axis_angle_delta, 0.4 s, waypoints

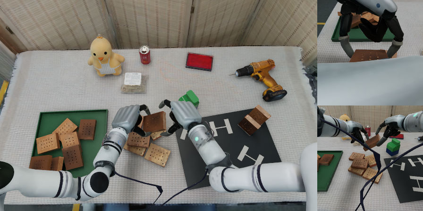R 464 -34 179, -1 84 -54, 100 1 0, 91, tips -23 73 143, -26 152 150, -37 81 95, -41 87 70, -53 92 57. L 463 20 157, 0 -70 -71, 100 1 -1, 64, tips 0 83 134, 14 139 149, 23 82 97, 37 84 82, 59 86 88. Camera 197 -27 902, 41 1 -91, -3 -100 -2

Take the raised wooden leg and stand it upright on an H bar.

right position: 0.1 0.5 -0.3; rotation: 0.70 -0.35 -0.62 0.2; gripper: 9.6; thumb: 0.0 0.0 0.0; index: 0.0 0.0 0.0
left rotation: -0.91 -0.37 0.21 0.1; gripper: 1.9; thumb: 0.0 0.0 0.0; index: 0.0 0.0 0.0
